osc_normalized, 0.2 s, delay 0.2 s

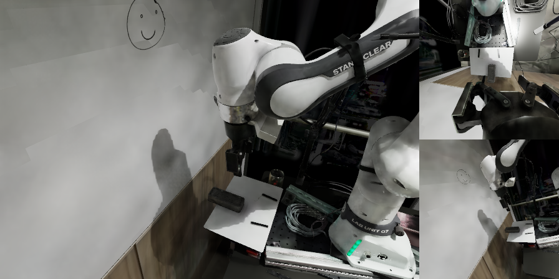R 344 105 306, -8 -19 -98, -3 98 -18, 89. Camera 192 615 717, 38 -75 -54, -89 -45 0

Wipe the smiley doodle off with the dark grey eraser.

[0.085, -0.052, -0.129, 0.056, 0.028, -0.016, -0.99]
